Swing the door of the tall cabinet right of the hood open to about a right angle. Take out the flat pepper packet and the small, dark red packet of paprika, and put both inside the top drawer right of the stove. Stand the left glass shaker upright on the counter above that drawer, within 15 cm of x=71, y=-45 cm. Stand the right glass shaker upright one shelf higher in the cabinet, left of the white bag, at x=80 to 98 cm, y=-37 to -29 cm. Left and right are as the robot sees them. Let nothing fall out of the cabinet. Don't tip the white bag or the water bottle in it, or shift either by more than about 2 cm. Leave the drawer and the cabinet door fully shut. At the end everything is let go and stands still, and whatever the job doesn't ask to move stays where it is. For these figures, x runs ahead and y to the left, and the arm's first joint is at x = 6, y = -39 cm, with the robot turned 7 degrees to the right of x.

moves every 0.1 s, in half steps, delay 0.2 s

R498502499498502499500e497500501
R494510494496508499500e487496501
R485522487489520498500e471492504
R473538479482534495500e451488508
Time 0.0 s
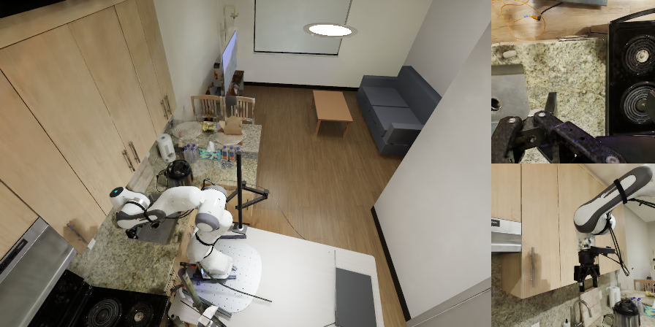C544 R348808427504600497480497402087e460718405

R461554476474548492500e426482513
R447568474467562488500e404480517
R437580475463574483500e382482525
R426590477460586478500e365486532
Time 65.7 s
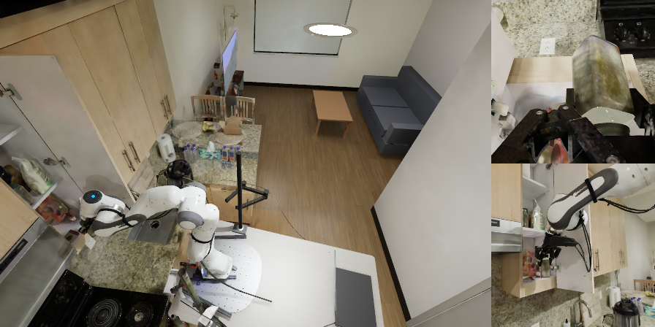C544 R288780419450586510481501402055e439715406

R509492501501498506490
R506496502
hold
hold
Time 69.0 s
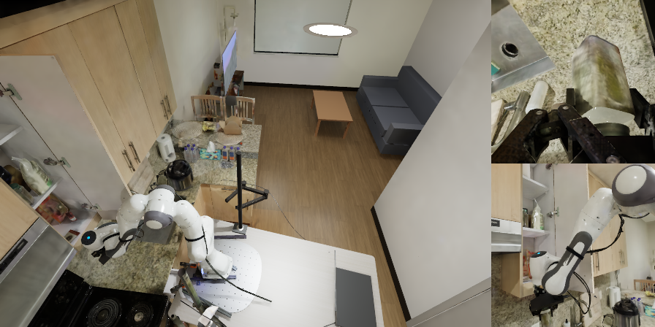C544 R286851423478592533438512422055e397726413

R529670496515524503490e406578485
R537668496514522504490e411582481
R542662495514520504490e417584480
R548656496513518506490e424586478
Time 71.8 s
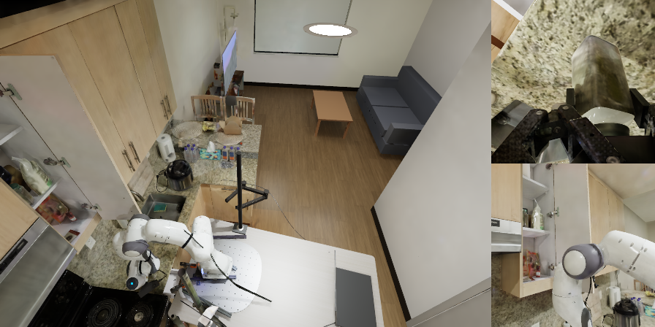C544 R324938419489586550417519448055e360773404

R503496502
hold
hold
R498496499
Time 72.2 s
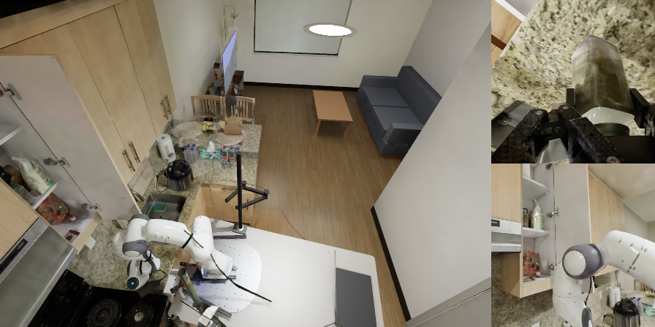C544 R325938420489586550417519448055e360773404

R498496499
R469496506499502504490
R441498513499504512490
R412500520499506516490
R420502519498504513490
R415510520498504513490
R413518519500504514490
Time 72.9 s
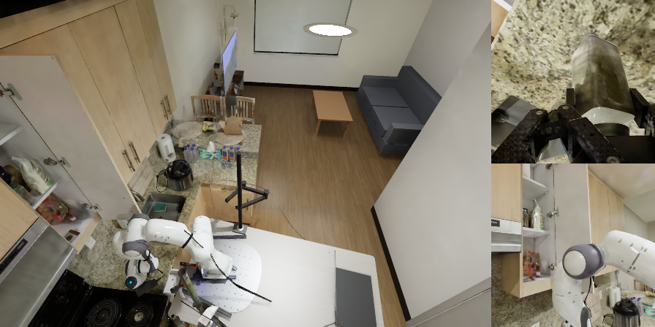C544 R319936421486585550415515450055e360773404

R403524519499506516490
R420526516498504513490
R417532516498504513490
R411538517500504514490
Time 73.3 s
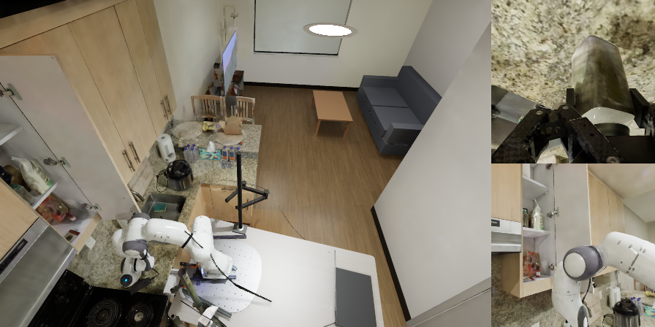C544 R307935424481584551413509452055e359774406

R408540518500504514490
R415562515499504512490
R426584510499502509490
R449586507
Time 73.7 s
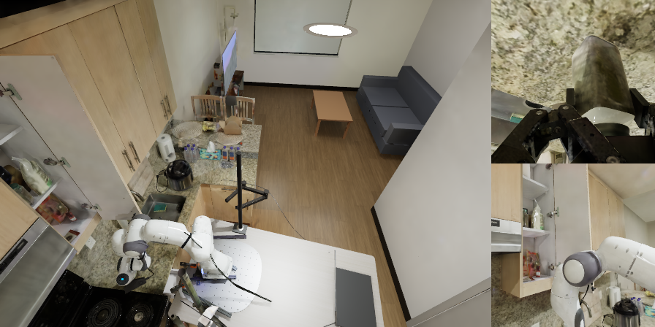C544 R295936427476582551411503454055e358781407

R467580502
R478562500
R481546497
R482532498
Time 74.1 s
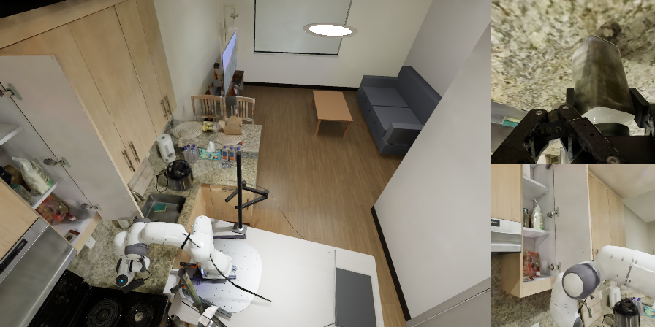C544 R291944428474582552411501454055e357788408

R482526498
R487522498
R489522498
R491522499498502499524
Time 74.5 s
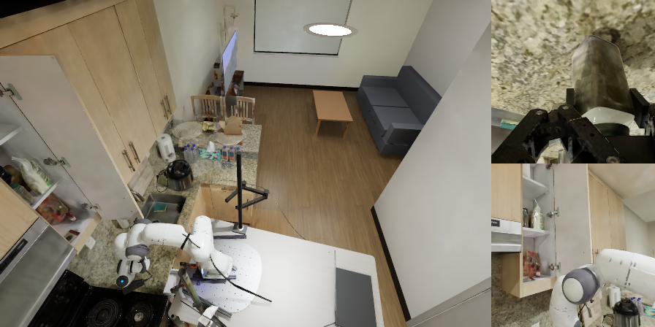C544 R290946428474582552411501454055e356792408

R491522499498502499524
R492520497498502499524
R497518498499500497518
R502514497499500497510
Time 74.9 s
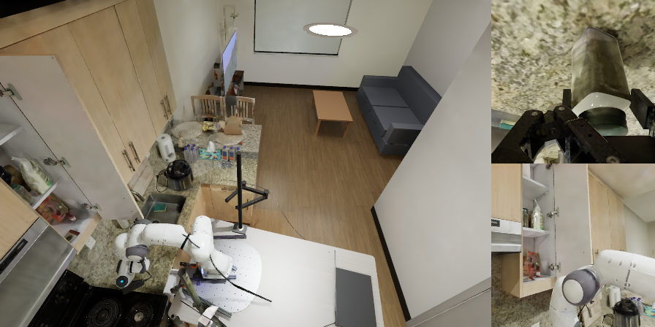C544 R288947428474581552411500454065e356793408

R504510498
R504504498
hold
R500496500
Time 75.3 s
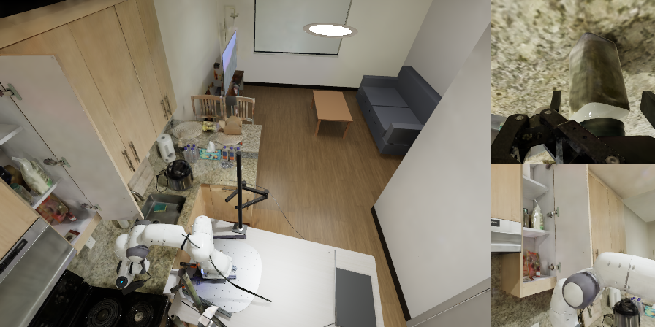C544 R288950428474582551411500455079e356795408

R500496500
R502496501
R502496501
R502496501
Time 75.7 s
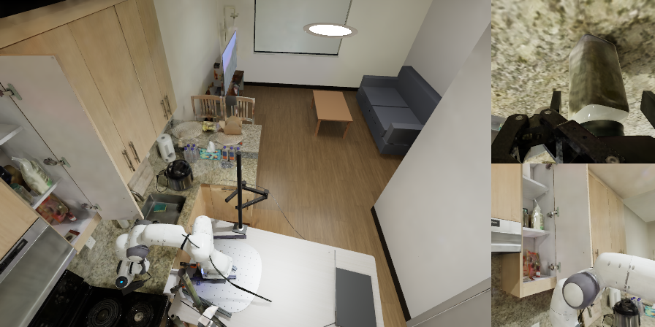C544 R288950428474582551411501454079e356795408

R512462482
R522430460
R531410451
R540396452
R545394458504502501492
R551398464504504501492
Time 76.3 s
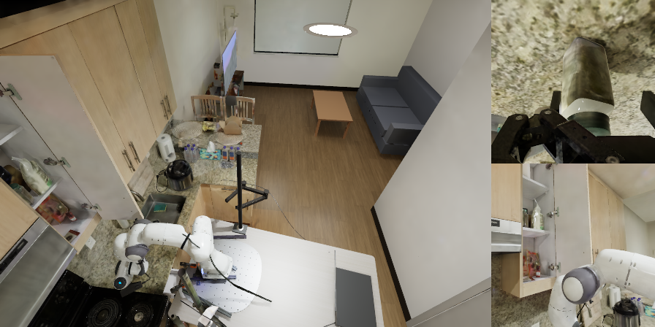C544 R288945423474583549411500454079e357790407

R548422479504504501494
R541446493
R532466502
R527478506
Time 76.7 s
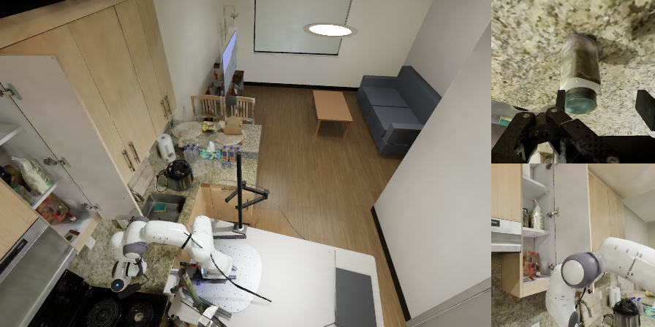C544 R291933416474583550412500452071e358779404

R522482507
R518482505
R512482503
R506486502
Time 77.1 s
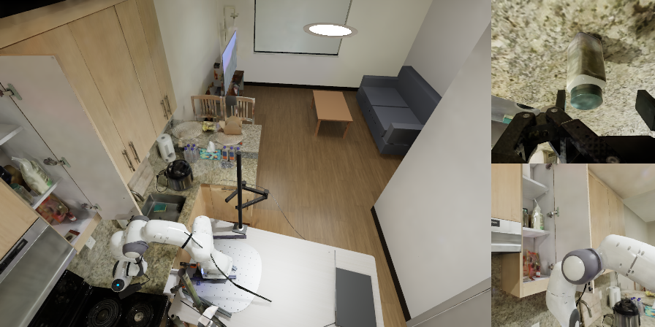C544 R294932417475583550411501453071e359776404

R502490501
R501496503
hold
R498504503
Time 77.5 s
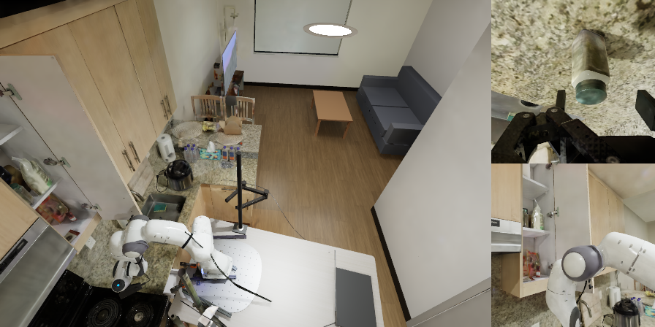C544 R295930417475582551411501455071e360774403

R497504501
R496504499
R497504498
R497504498
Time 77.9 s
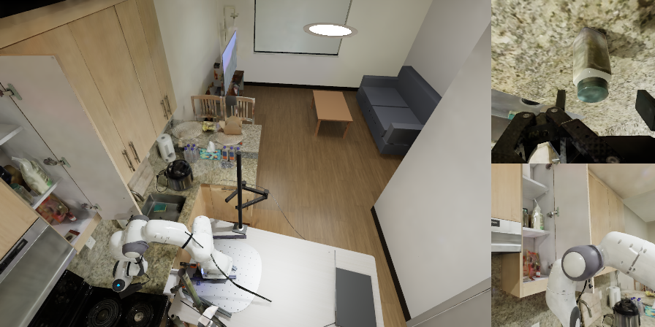C544 R295930417474582552411501455071e360773403

R497504498
R497504498
R497504498
R492458504500496500500
R489412509502494501500
R489368517503492499500
R494336523504492498500
R504324527504492498494
R514322529505494496494
R520326531505494496494
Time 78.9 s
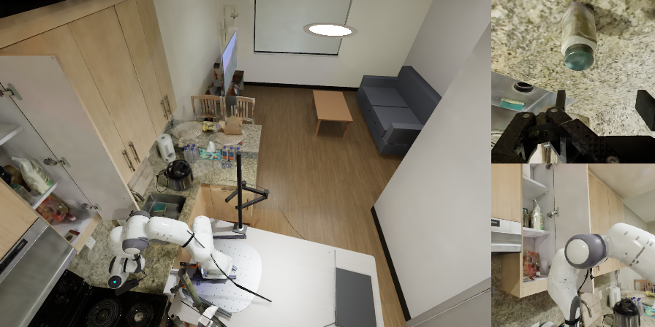C544 R290915418470580552413499451071e364763404

R523330530505494496500
R524332528505492496500
R524334528507492497500
R526334529506492499500
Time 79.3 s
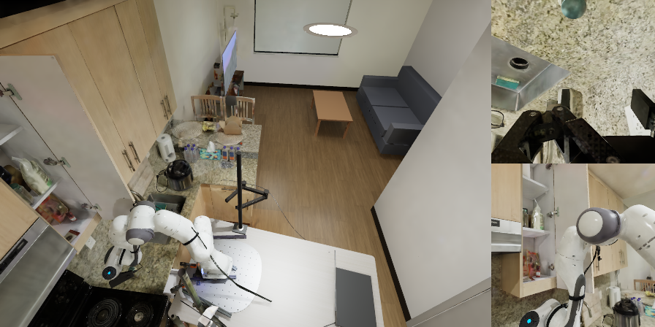C544 R287890422467579552415499448063e374746406

R525334527506492499500
R525336527506492499494
R525336527506492499494
R524338526506490502494
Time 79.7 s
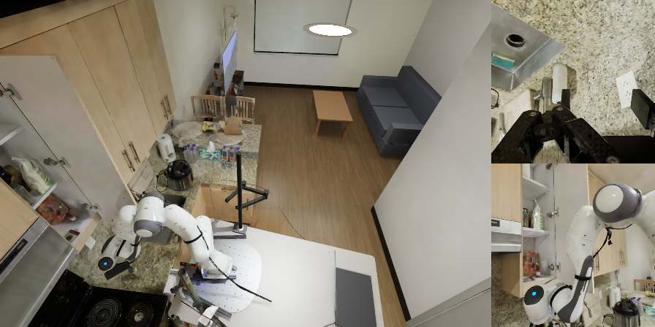C544 R286866425462576552417498444063e388733408

R523338527506490502500
R523340527506490502500
R520342528506488502500
R515344527506488502495
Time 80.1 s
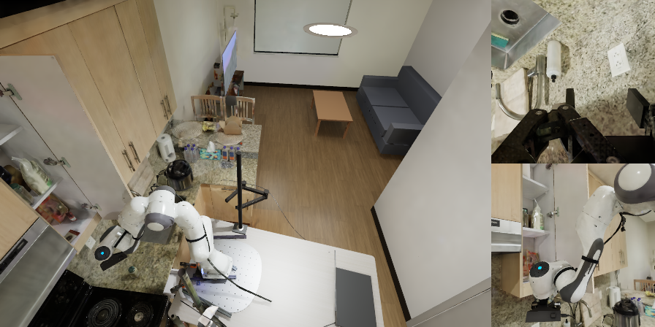C544 R285839429456573552421496439056e405722410

R512346525508486503495
R505348525507486504495
R498350525507484504500
R480356525505482503500
